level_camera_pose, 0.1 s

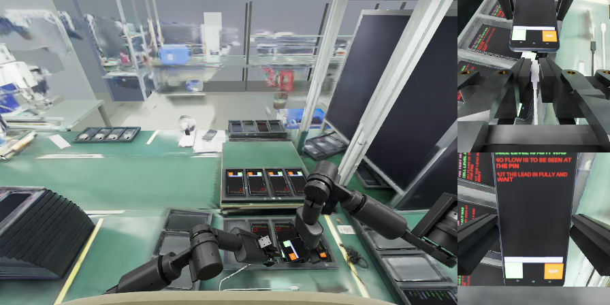R 276 696 331, 15 99 6, 25 2 -97, 74. L 163 676 301, 68 71 19, 26 0 -96, 9. Base. Camera 753, 0 61 80, 100 0 0
R569674333515599506525502403074 L541669325568571519526500404009 B500500500

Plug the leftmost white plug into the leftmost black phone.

R569674333515599506525502403062 L541669325568571519526500404003
